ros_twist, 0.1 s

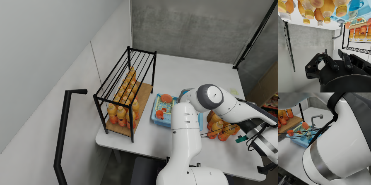R 483 -317 338, 89 43 -14, -44 90 0, 52. Camera -149 173 1152, 65 9 -76, 13 -99 0

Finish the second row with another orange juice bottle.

twist: {linear: {x: 0.013, y: 0.017, z: -0.002}, angular: {x: 0.00, y: 0.00, z: 0.00}}
gripper: {position: 0.052}
